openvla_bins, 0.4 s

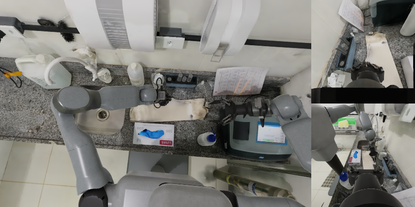R 266 44 865, -78 12 61, 5 -96 26, 86. L 95 -29 1097, 51 3 86, 2 100 -4, 9. Camera 1082, 0 -27 -96

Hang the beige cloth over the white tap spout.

128 128 128 128 128 128 248 121 127 69 132 130 131 0
